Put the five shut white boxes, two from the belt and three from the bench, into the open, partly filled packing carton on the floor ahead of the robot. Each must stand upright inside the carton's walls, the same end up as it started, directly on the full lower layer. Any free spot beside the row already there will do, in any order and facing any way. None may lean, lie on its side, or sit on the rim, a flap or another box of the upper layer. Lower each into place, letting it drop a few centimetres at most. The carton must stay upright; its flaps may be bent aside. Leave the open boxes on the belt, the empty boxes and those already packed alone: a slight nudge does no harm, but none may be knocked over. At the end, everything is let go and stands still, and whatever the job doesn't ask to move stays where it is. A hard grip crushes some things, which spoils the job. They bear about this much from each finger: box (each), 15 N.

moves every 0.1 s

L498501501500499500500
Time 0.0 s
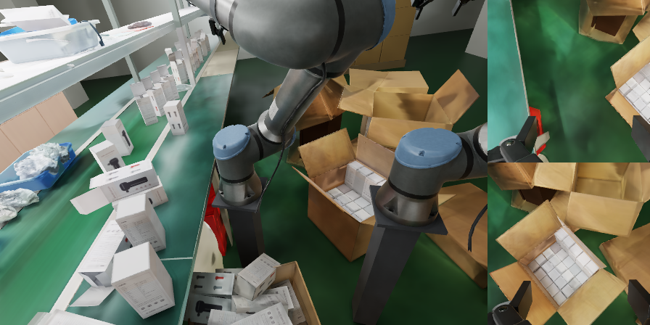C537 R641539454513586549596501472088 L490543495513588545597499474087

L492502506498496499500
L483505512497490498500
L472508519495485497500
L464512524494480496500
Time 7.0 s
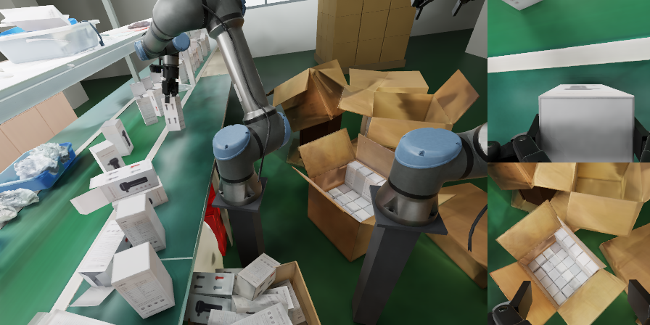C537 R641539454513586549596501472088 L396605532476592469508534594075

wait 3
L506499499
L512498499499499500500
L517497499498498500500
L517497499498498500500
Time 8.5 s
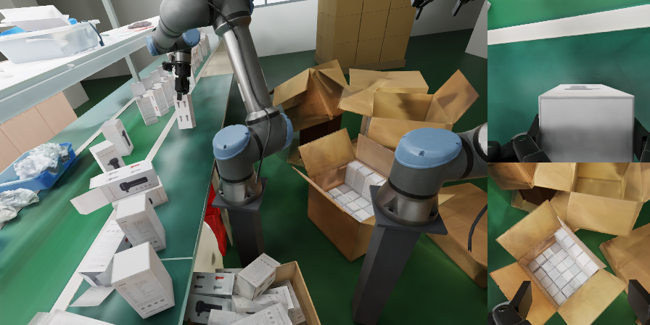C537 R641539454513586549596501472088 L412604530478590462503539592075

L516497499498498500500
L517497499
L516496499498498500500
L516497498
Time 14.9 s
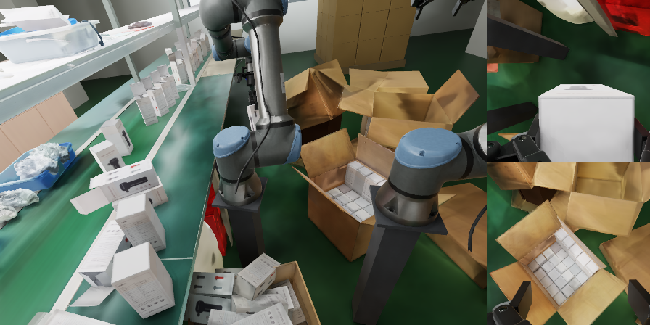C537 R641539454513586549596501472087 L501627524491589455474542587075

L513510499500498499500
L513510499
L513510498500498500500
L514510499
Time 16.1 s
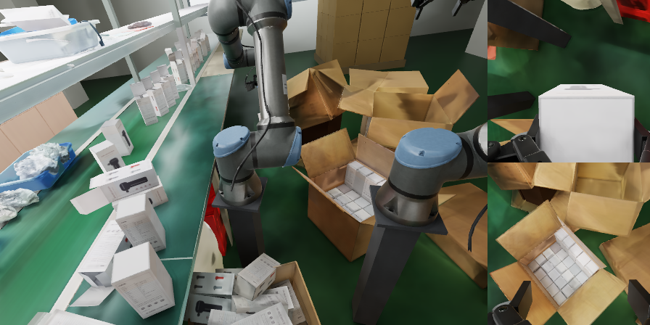C537 R641539454513586549596501472087 L515638523493589454471542586075

L513511499
L512510498500498500500
L513511498
L513511498
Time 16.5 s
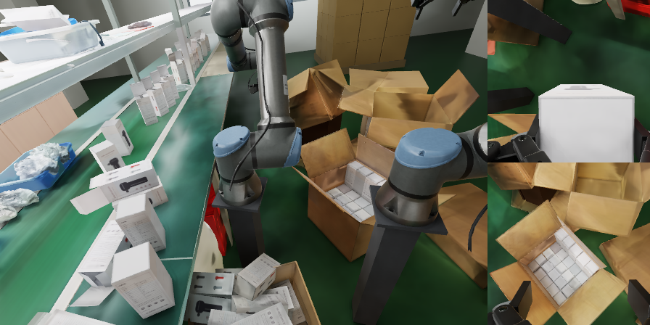C537 R641539454513586549596501472087 L519642523494589454469542585075

L513511499499499499500
L513511499
L513510499500498500500
L513510499
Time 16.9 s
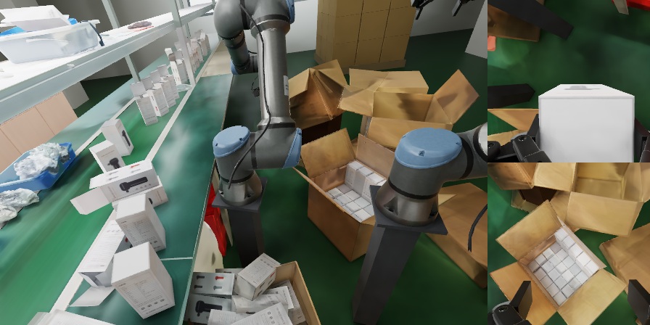C537 R641539454513586549596501472087 L524646522495589454468542585075

L513510499
L513511499
L513510499500499499500
L513510500
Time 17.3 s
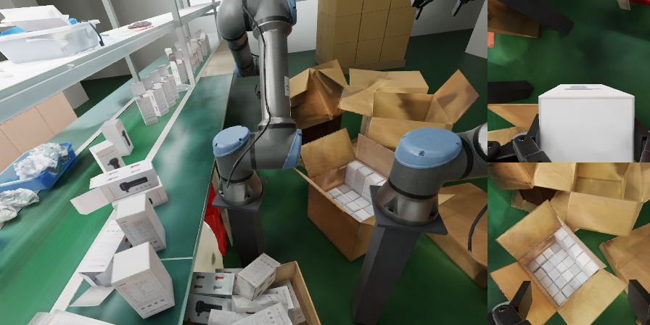C537 R641539454513586549596501472087 L528650522495589454467542585075

L513510499500498500500
L513511499
L513510499
L513510500500499499500
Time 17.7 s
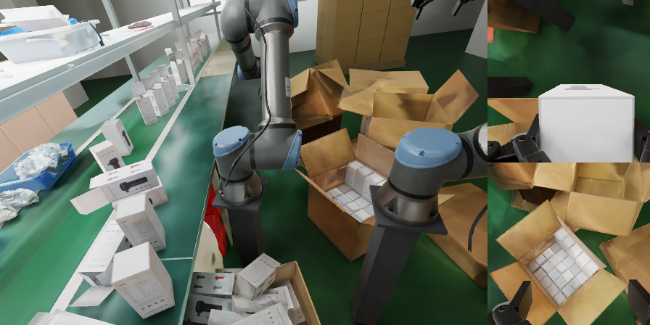C537 R641539454513586549596501472087 L533653521496589454466542584075

L513510499
L513510500
L514510500500499500500
L514510500
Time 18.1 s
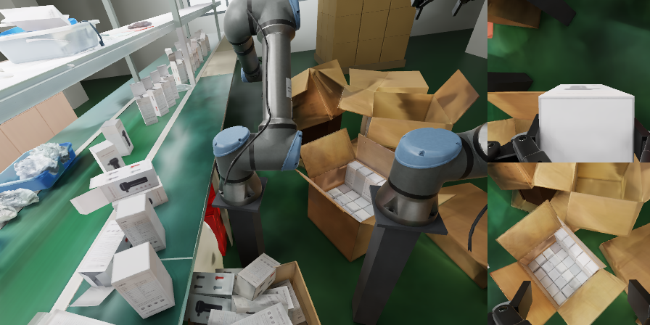C537 R641539454513586549596501472087 L537657521496589454465542584075

L513510500500498500500
L513510499
L513510500
L513510499500499500500
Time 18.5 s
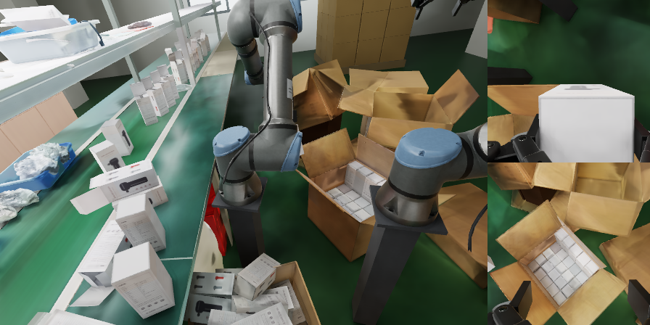C537 R641539454513586549596501472087 L542661521497589454464542583075

L513510500
L514510500
L514510500500499500500
L514509500
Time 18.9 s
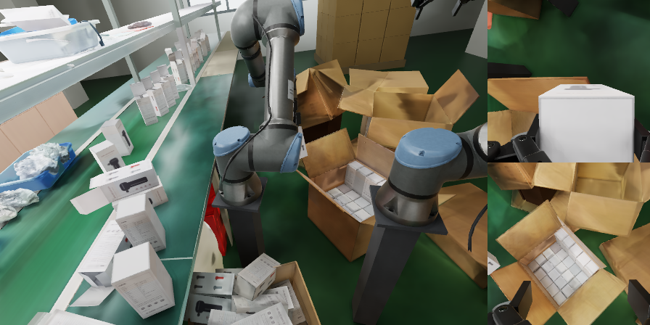C537 R641539454513586549596501472087 L547665520497589454463542583075

L513509499500498500500
L514510500
L513510499
L514510500500499499500
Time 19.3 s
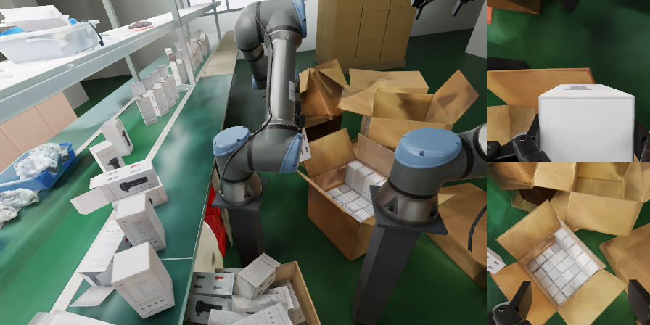C537 R641539454513586549596501472087 L551668520498589454461542582075

L513509500
L513510500
L513510499500499500500
L514510499
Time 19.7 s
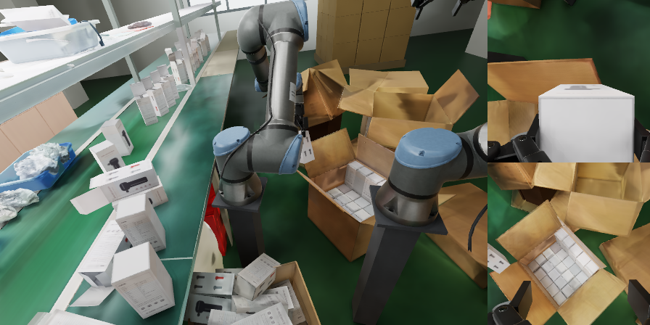C537 R641539454513586549596501472087 L556672520499589454460542582075

L514510500
L514510500500499500500
L513510500
L513509499500498500500
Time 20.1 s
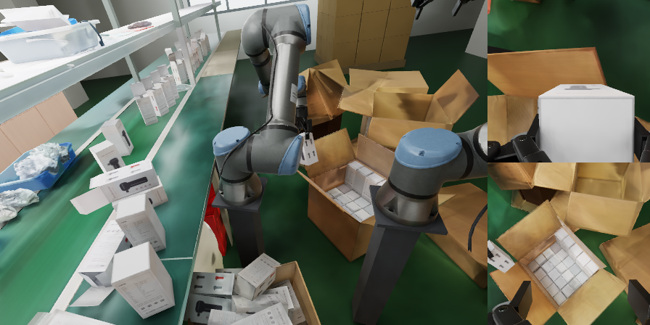C537 R641539454513586549596501472087 L561676519499589454459542581075

L513510499
L513510499
L513511500
L513510499500499500500
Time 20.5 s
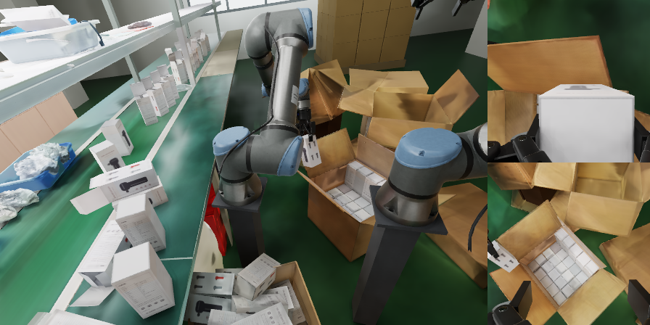C537 R641539454513586549596501472087 L565679519500589454458542581075

L513511499
L513510499
L513511499500499499500
L513510499
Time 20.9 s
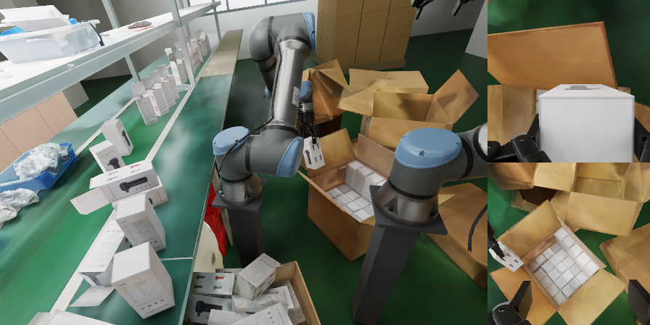C537 R641539454513586549596501472087 L569683519500589454458542580075

L508507499
L507506500
L507506499
L509508499
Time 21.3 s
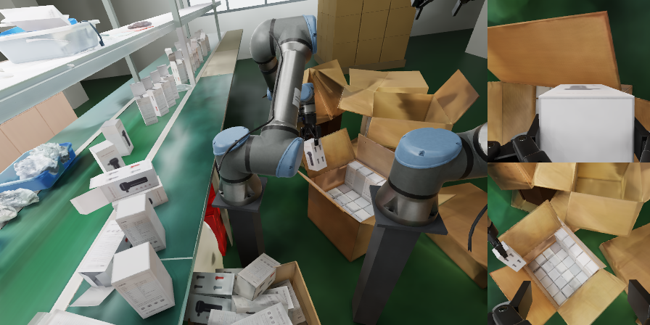C537 R641539454513586549596501472087 L572686518501589454458542580075

L508507499500499500500
L507507499
L506506499
L506506499
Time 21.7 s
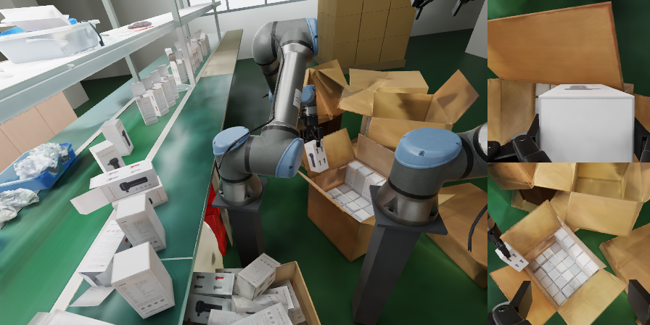C537 R641539454513586549596501472087 L574688518501589454457542580075

L506505499
L505504499
L505504500
L504504500
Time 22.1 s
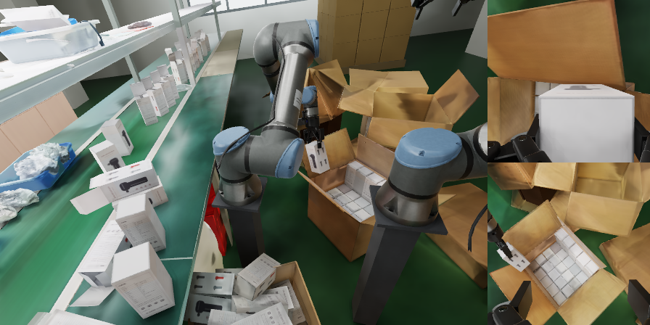C537 R641539454513586549596501472087 L576690517501589454457542580075

L504503500
L503502499
L504502500
L503503500
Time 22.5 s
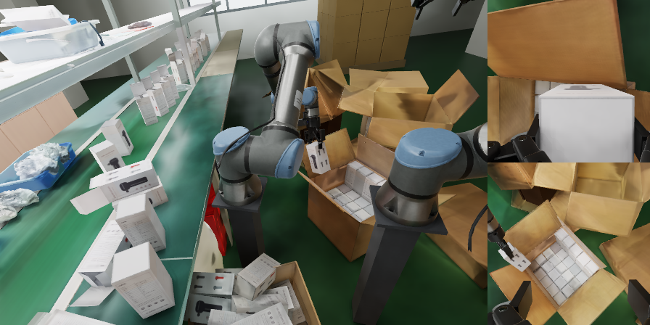C537 R641539454513586549596501472087 L577691517501589454457542580075

L503502500
L502502499
L503502500
L503502500
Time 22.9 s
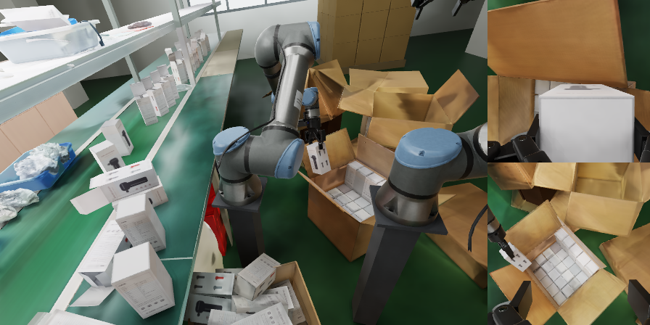C537 R641539454513586549596501472087 L578692517501589454457542580075

L503502500
L503502499500499500500
L503502500
L503502500
